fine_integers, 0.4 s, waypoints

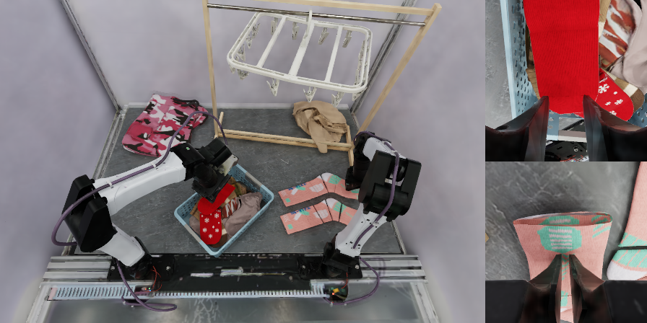R 282 -434 41, -14 -29 -95, -92 40 1, 7. L 199 89 132, 23 -17 -96, -61 -80 0, 32. Camera -193 1 891, 57 -2 -82, -1 -100 2
28188,-43388,4074,15581,-23836,2448,731,19908,8932,13186,28602,-9660,4194,3204

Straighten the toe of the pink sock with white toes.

28460,-42683,5523,17634,-26233,-500,184,19921,8959,13179,28607,-9662,4193,3138
